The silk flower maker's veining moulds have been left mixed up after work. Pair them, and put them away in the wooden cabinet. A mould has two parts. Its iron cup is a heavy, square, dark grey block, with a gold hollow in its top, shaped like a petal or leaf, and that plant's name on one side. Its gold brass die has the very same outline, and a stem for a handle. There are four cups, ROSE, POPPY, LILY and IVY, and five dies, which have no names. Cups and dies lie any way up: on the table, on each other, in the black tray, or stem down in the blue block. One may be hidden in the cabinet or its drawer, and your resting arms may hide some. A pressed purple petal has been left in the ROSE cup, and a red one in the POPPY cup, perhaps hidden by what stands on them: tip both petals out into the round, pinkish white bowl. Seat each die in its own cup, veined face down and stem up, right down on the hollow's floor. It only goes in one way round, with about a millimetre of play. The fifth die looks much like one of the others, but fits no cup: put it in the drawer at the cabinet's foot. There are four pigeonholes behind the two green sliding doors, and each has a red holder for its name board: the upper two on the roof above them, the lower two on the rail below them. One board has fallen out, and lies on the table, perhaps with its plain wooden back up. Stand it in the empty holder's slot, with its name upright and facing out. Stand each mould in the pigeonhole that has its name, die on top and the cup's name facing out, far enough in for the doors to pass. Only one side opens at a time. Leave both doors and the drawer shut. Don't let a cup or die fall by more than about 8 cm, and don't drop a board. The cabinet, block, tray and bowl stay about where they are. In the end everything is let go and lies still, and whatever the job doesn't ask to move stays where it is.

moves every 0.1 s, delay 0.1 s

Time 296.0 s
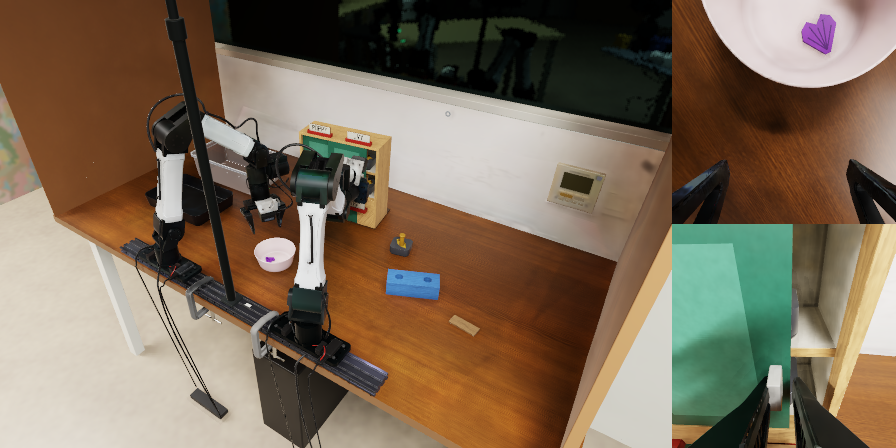C535 R520680570544514589590501456017 L444714551512596476410500457081

R515497487500503498500
R516497486500503498500
R516497486500503498500
R516497486499503498500
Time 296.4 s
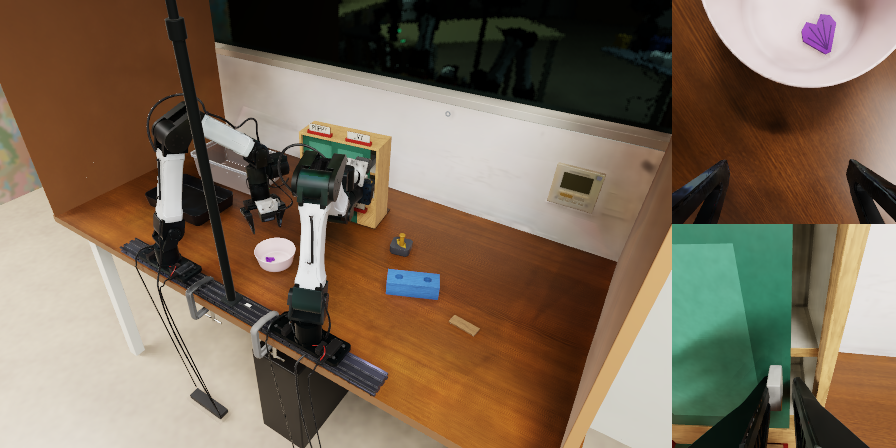C535 R522680568544514589590501456017 L444714551512596476410500457081

R513497488499503498500
R510497489499503498500
R508497490500503498500
R508497490500503498500
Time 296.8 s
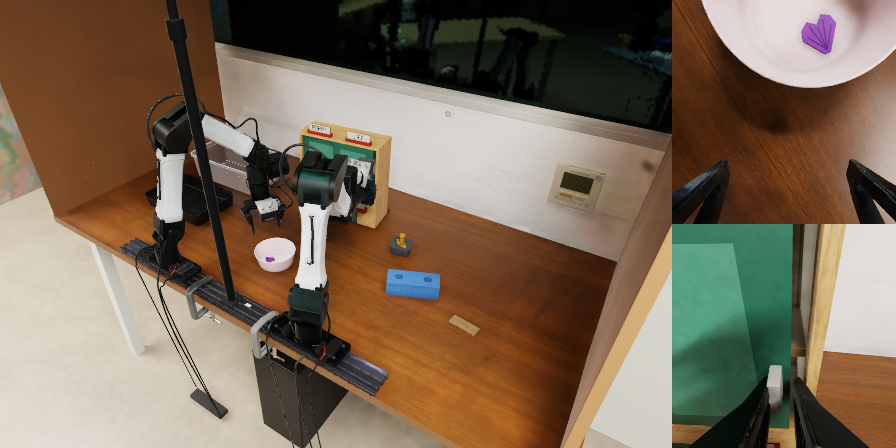C535 R524680568543514589590501456017 L444714551512596476410500457081

R508497490499503498500
R508497490499504498500
R505497492500503498500
R504497493
R503497495
